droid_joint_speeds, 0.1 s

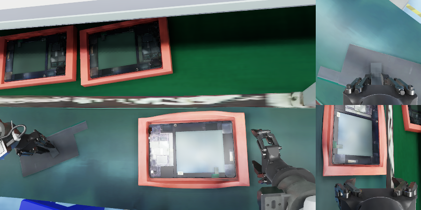R joints 70 48 -166 128 41 -3 23, 350 -269 118, 43 26 -87, 89 6 46, 89. L joints -7 -18 75 -94 21 -25 54, 324 387 20, -14 -11 -98, -62 78 0, 24. Camera 315 -184 853, 19 22 -96, 4 -97 -22

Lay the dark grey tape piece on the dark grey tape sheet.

[0.00, 0.00, 0.00, 0.00, 0.00, 0.00, 0.00, 0.00, 0.00, 0.00, 0.00, 0.01, -0.01, 0.00, 0.00, 0.85]
